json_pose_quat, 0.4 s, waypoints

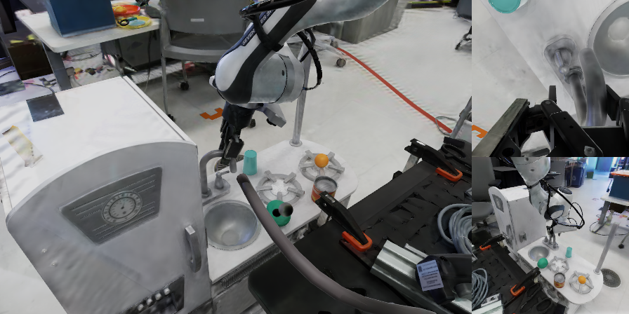R 697 133 139, 11 26 -96, -91 42 1, 52. Camera 124 463 685, 65 -41 -64, -54 -84 0
{"arm": {"position": [0.697, 0.133, 0.139], "rotation": [0.117, -0.530, 0.836, 0.082], "gripper": 0.052}}

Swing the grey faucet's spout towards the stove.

{"arm": {"position": [0.682, 0.118, 0.211], "rotation": [0.115, -0.546, 0.826, 0.080], "gripper": 0.065}}
